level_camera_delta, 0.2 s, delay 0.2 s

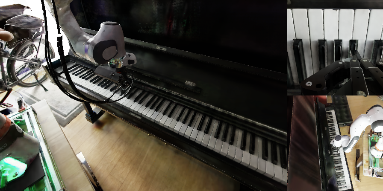R -133 517 577, 0 100 -1, -85 1 53, 1. Camera 530, -3 70 72, 100 4 0

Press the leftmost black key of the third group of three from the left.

R501500503501500501499
